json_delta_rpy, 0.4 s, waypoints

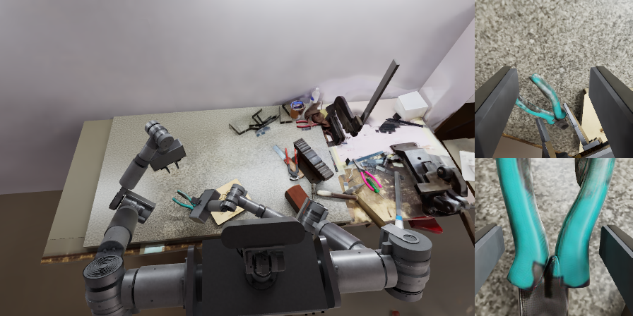R 399 255 57, 35 61 -71, 86 -51 -1, 50. L 522 322 210, 0 -1 -100, 46 -89 1, 37. Camera -95 45 1246, 53 -2 -85, -7 -100 -2

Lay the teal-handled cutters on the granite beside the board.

{"right": {"position": {"x": 0.1, "y": -0.1, "z": -9.0}, "rotation": {"roll": 0.0, "pitch": 0.0, "yaw": 0.1}, "grip": 0.38}, "left": {"grip": 0.44}}
